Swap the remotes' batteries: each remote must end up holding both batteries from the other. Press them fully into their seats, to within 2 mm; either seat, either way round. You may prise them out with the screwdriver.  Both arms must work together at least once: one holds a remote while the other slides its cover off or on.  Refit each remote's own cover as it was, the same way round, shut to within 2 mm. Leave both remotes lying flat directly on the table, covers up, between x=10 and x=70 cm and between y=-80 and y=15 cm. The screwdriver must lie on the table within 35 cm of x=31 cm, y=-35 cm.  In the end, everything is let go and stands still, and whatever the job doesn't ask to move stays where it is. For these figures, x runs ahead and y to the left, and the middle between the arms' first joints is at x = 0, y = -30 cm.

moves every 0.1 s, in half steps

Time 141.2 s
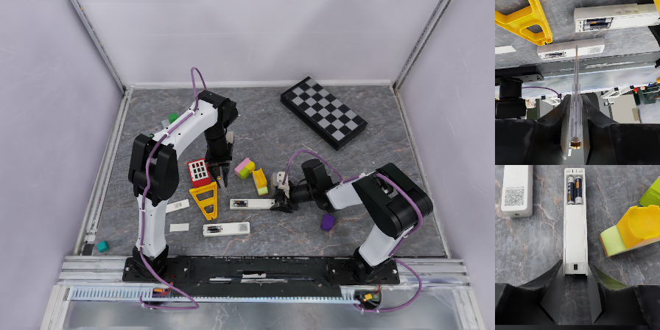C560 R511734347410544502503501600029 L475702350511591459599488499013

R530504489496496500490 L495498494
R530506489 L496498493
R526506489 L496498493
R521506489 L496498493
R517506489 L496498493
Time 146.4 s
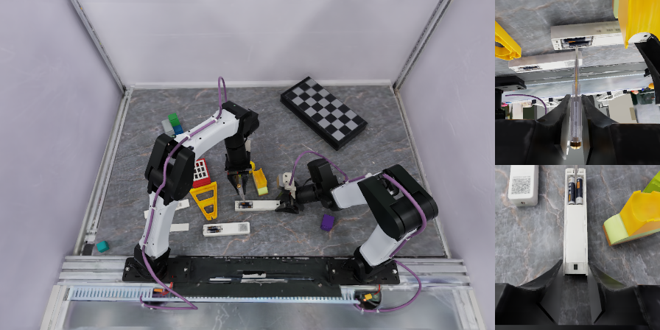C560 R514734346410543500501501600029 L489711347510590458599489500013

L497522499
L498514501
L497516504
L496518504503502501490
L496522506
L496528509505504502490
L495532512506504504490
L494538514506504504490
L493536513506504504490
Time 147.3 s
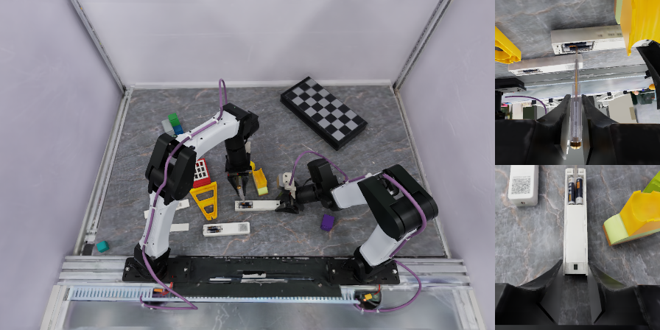C560 R514734346410543500501501600029 L489713347510590458599489500013

L493536513506504504490
L492534511507504505490
L492534511507504505490
L492534511507504505490
L492532511507504505490
L492532511507504505490
L492532511507504505490
L493532513507504505490
L492532511505504506490
L492532511507504505490
L492530511506504504490
L495530512504504504490
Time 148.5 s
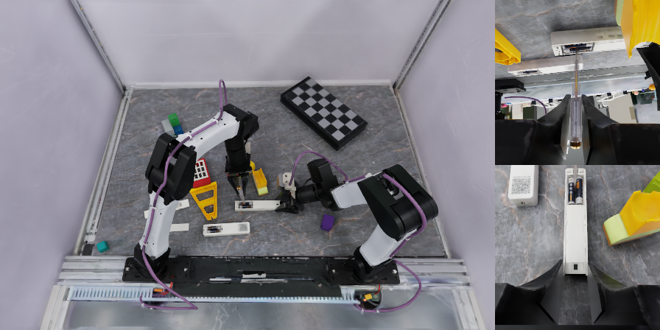C560 R514734346410543500501501600029 L489713347510590458599489501013

L492530511504504504490
L495528512506504504490
L494528510506504504490
L495528512506504504490
L494528510506504504490
L493528513506504504490
L493528513506504504490
L495528512506504504490
L495528512506504504490
L496522500515504504490
L496516488523502502490
L496514482530502503490
L498510483538502504490
L502510490538502505490
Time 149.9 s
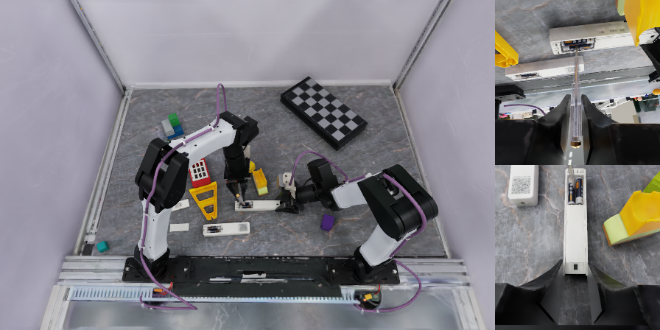C560 R514734346410543500501501600029 L488714343512593466599487498013

L501510493538500505490
L501510497538498504490
L499508498539496503490
L498506501539496503490
L498504501539496503490
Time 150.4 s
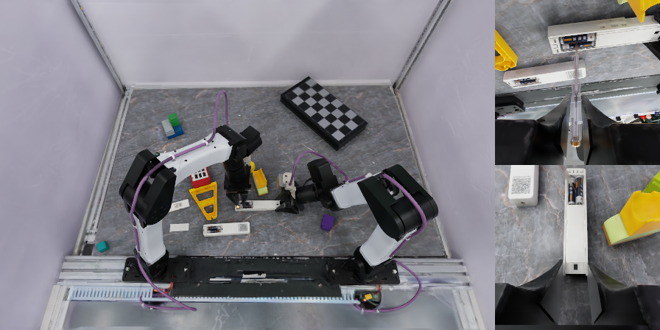C560 R514734346410543500501501600029 L488715338511598483599488495013

L499502507531496505490
L498500505530496503490
L497498504530494503490
L496492504527496500490
L497488508522496500490
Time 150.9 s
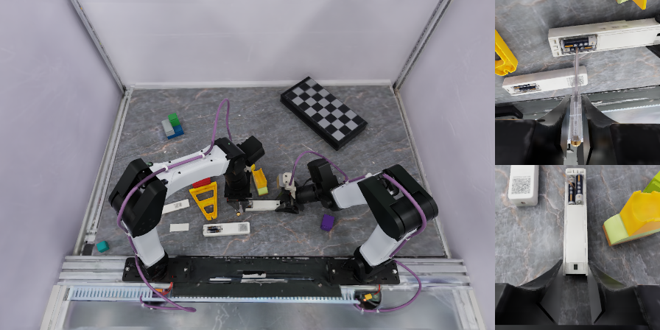C560 R514734346410543500501501600029 L488718336510599496599490493013

L498486514515496499490
L497486513512496501490
L497486513512496501490
L497486513511496499490
L496486511511498499490
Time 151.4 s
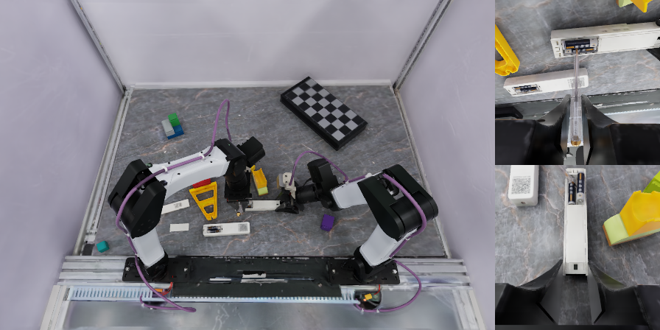C560 R514734346410543500501501600029 L488718336508600498599491494013

L497486508508498498490
L501488506505498497490
L501494506
L501498506
L501500506
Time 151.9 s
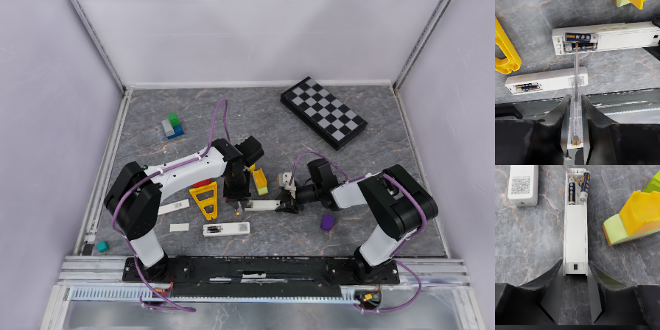C560 R514734346410543500501501600029 L488716336509600501599491494013

L501500506
L501500506
L503500505
L502500504
L502500504
L502500504
L502500504
L502500504
L502498513488500499490
L503498519478502500490
L504496525464502500490
L505500529455502500490
R501500497 L504500525452504497490
R502500495 L501500520451504495490
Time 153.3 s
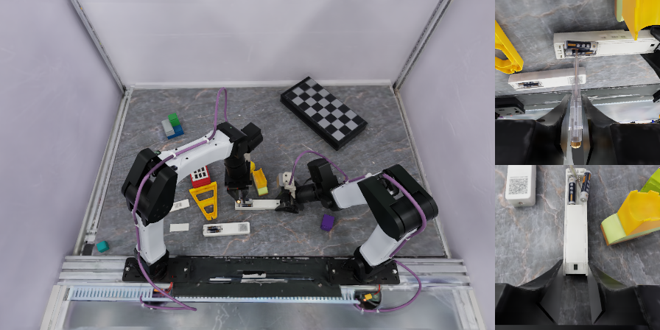C560 R514734346410543501502501600029 L488715343508598483600491498014

R502500495 L506498508460506495490
R500500496 L513500498471506496490
R500500496 L518502491479506497490
R500502496 L521504492482504496490
R500502496 L525504492482502496490
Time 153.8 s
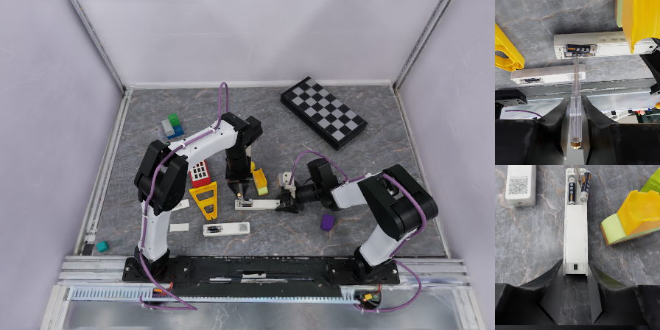C560 R514734346410543501502501600029 L489715345507596473600492498013

R501502497 L528504493484502495490
L525506492484502495490
L522506491486502494490
R501502497 L520506490487502493490
R501502497 L518506491487502493490
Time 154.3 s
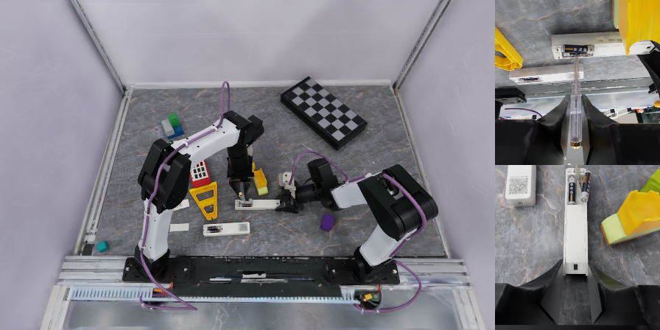C560 R514734346410543501502501600029 L490715346507596472600492498013

R501502497 L518506487495502494490
R501502497 L517506480504502494490
R501502497 L513506476513502494490
R501502497 L511506472520502495490
L506504472522500496490
L503504474521498498490
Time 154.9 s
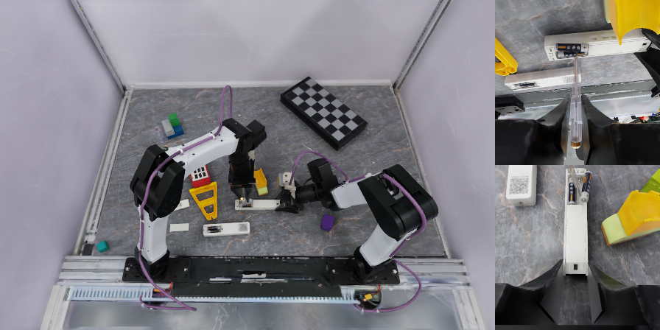C560 R515734346410543501502501600029 L491715343509598482599490495013

L496502475522496500490
L494500474522496500490
L496500478514496502490
L496498482505498502490
L496498487
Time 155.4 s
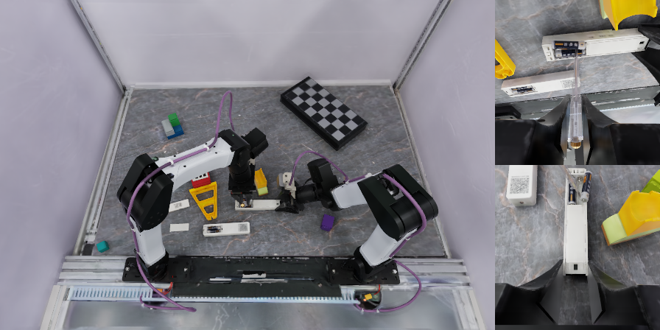C560 R515734346410543501501501600029 L492715340510599495599489494013

L492502488
L492502488
L492502488
L492502488
L492500488
L495498489
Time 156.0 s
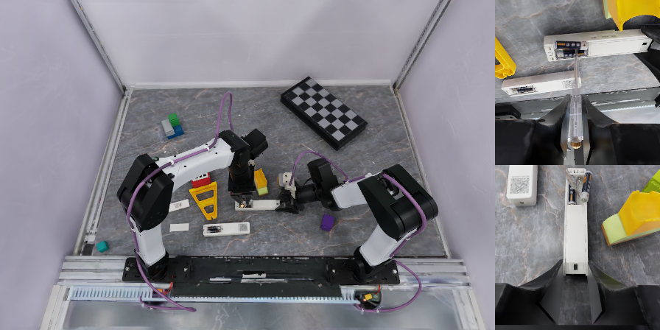C560 R515734346410543501501501600029 L491716340509599495599490495013

L496496491
L496496493
L498496492
L499496494
L498498496
L498500496
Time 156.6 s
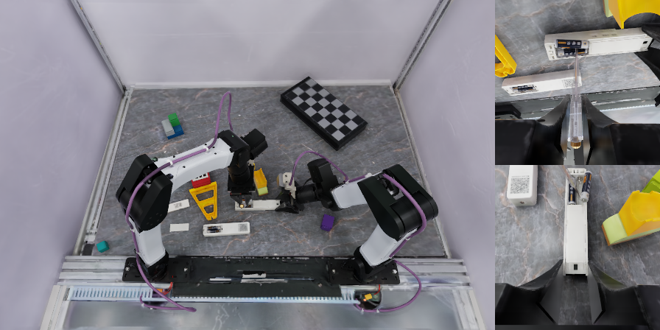C560 R515734346410543501501501600029 L491716340510599495599490495013

hold
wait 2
L501502493508500498490
L501502488517500498490
L502502490520500499490
L506500499517498498490
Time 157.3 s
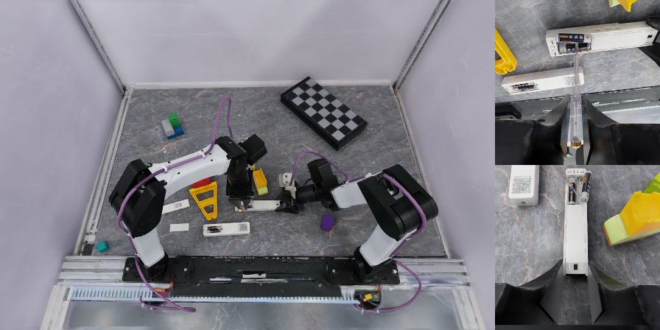C560 R514734346410543500500501600029 L490715337510600499599490493013

L506504508509498500490
L504508512505496502490
L504508512
L504508512
L504508509
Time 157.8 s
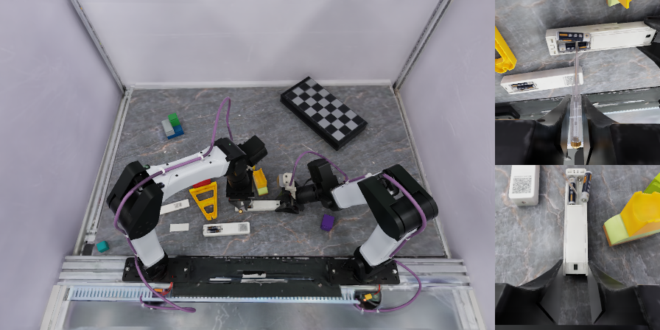C560 R514734345410543500500501600029 L490715336510600501599490494013

L504506507
L503506505
L501506502
L502506499
L502504499
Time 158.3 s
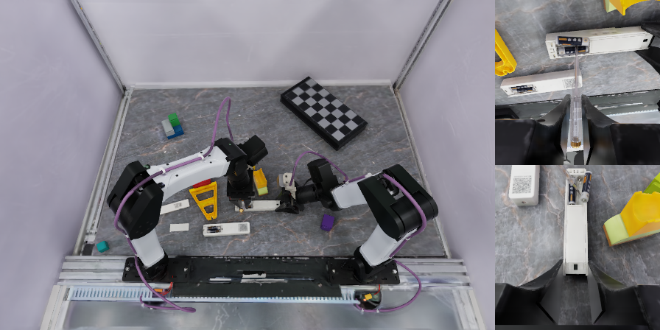C560 R514734345410543500500501600029 L491715337510599503599491495013

L502504499
hold
hold
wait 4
L500498496508500498490
L500500491517500498490
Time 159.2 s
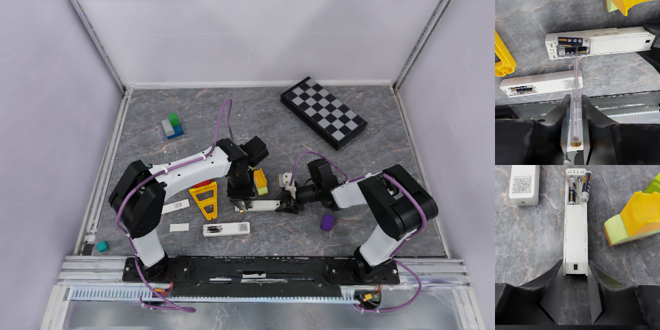C560 R514734345410543500500501600029 L491717337509600503599492494013

L499502489520500499490
L496496493517500498490
L497494499510498497490
L496494502505498497490
L495494503
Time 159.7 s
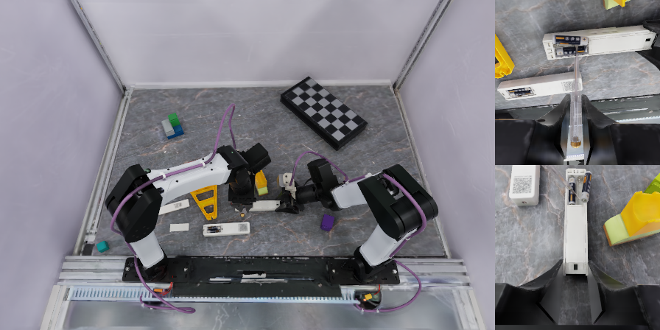C560 R514734345410543500500501600029 L491717336508599509599492493014

L495494503
L494494501
L496492502
L496492502
L499494503
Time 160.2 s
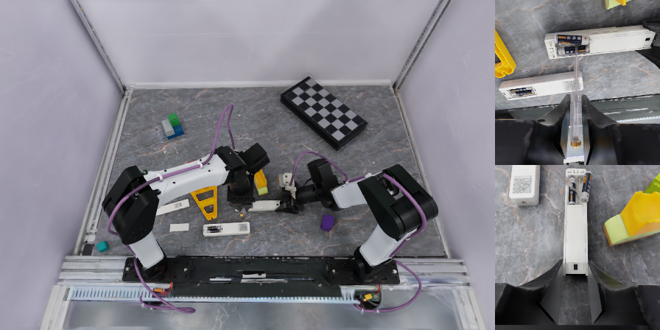C560 R514734345410543500500501600029 L491717336509599511599492493014

hold
hold
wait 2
L500504496509500500490
L500506491518500500490
L499506489518500500490
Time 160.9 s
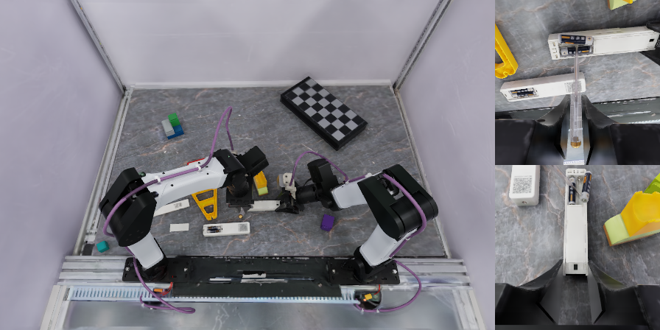C560 R514734345410543500500501600029 L489718335508599514599493493014

L506498495514500497490
L508496503508500498490
L505500506
L504500503
L504500500
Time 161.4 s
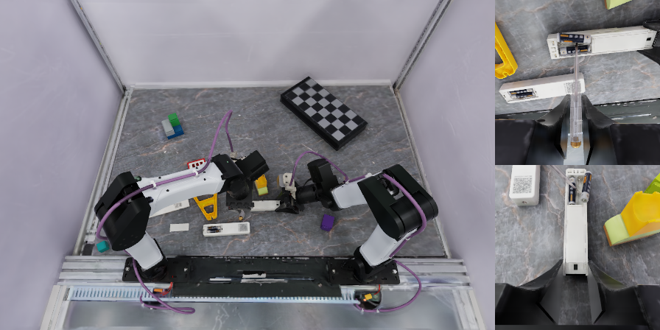C560 R514734345410543500500501600029 L490717334509598519599492493014

L504500500
L504500500
L504500500
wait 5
L500494496
L497486490
L496478484
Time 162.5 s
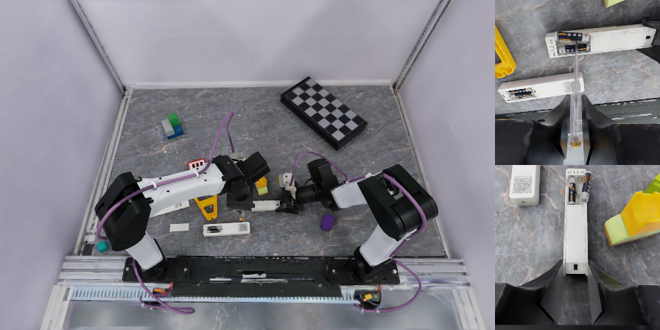C560 R515734345410543500500501600029 L490717334509598519599492492014

L494470479
L492462475
L491454473
L490460480
L492470488
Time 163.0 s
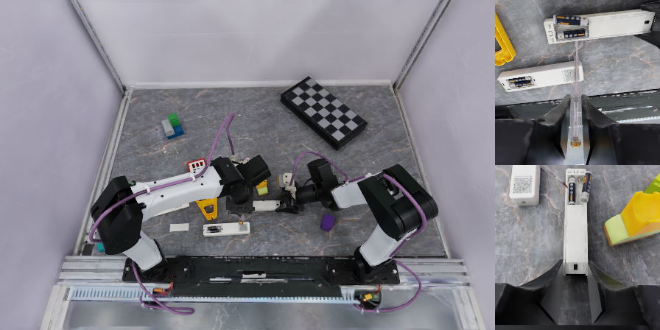C560 R514734345410543500500501600029 L490714330509598519599493491014

L488472517486498498490
L486470538470498499490
L486466556456500497490
L480474559446502500490
L477488538440510501490
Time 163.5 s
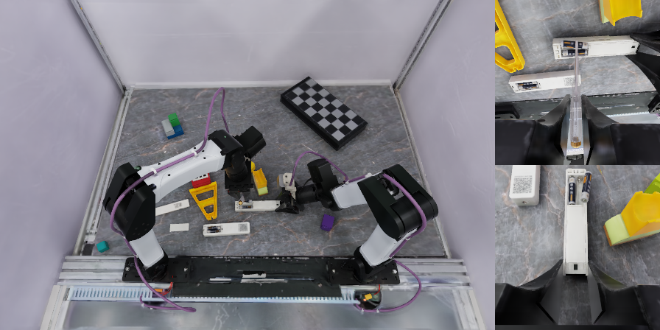C560 R514734345410543500500501600029 L489708343509599506600491499014

L479490521442514500490
L485490501454514498490
L486490494459512498490
L487488493462510496490
L491488500464506495490
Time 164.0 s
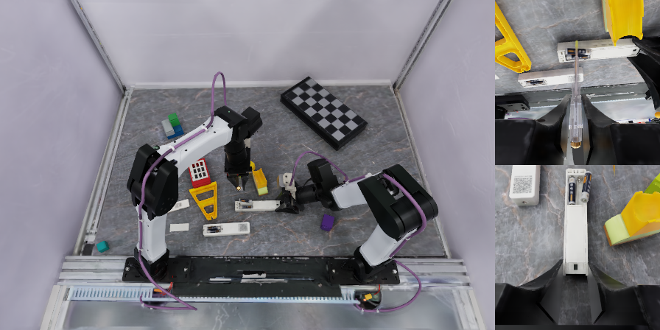C560 R515734345410543500500501600029 L489708351509599486600491497014

L491492500467504496490
L488492490474504497490
L490490480479504497490
L495488476482504496490
L496488479485502496490
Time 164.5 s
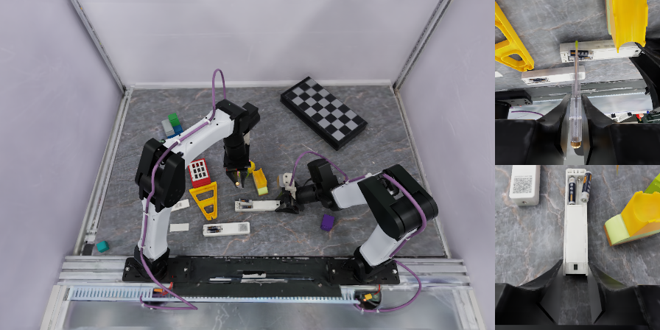C560 R515734345410543500500501600029 L487708352508597479600491497014

L497496481487502496490
L498502483488502495490
L497508486489502496490
L497514486489500496490
L497520486490500498490
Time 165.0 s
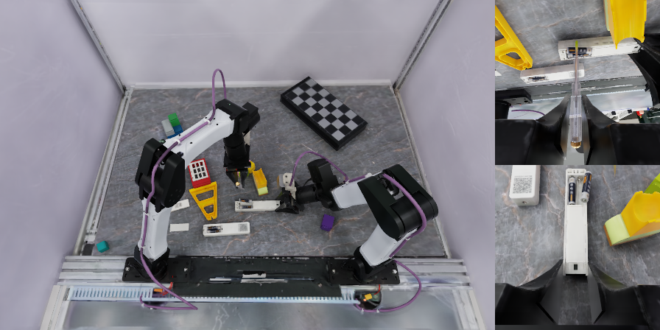C560 R515734345410543500500501600029 L488708352509597478599490497014

L496524487490500498490
L496520487490500498490
L496516487490500498490
L496514488490500498490
L496512487490500498490
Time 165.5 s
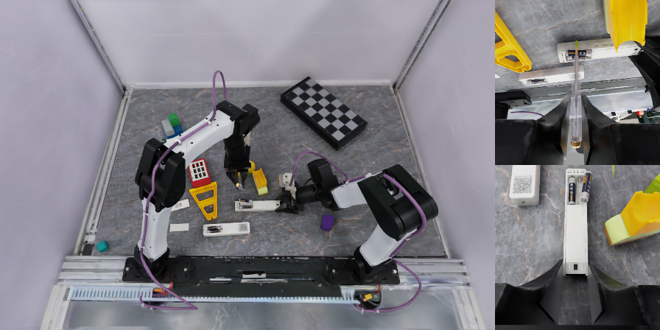C560 R515734345410543500500501600029 L488709352509597478599490497014

L494512487491500500490
L493512486491500500490
L494510487491500500490
L496506493493500499490
hold
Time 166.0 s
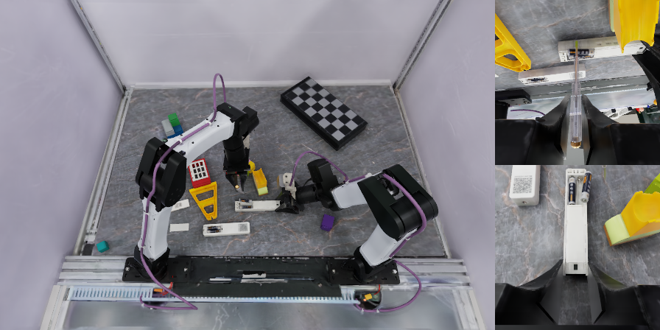C560 R515734345410543500500501600029 L487711350510596474599489497014

hold
hold
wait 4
L498496487
L498496479
L499496476
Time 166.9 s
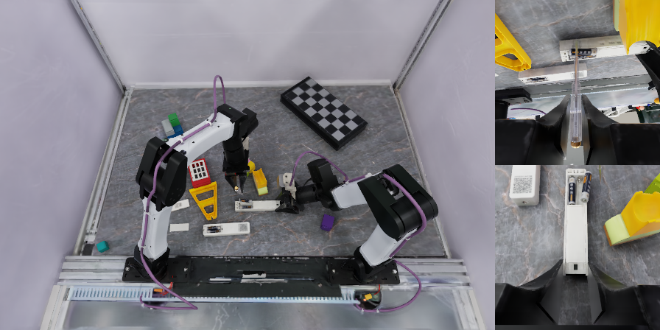C560 R515734345410543500500501600029 L487712350509596472599490497014

L501490479
L507482483509500496490
L512480487511500495490
L512478487511498495490
L513478489511498495490
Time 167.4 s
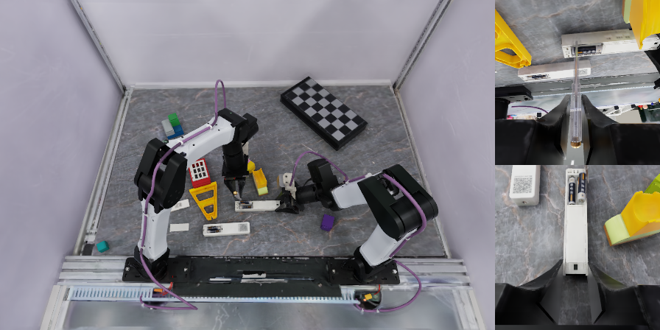C560 R515734345410543500500501600029 L486713346507595470600491496013

L509480487509496496490
L508480485509496496490
L508480489508498494490
L509480491506498495490
L507482492505498497490
